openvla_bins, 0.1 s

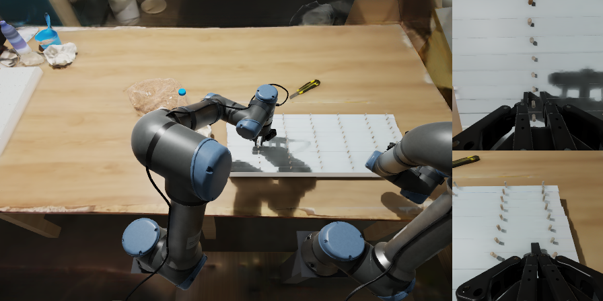R 718 -22 1154, 1 -24 97, 100 0 -1, 0. L 141 -35 1165, 1 51 86, 100 1 -2, 20. Camera 1043, -1 -52 -86

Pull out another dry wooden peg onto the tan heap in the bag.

128 127 128 128 128 128 0 128 127 129 128 128 128 58
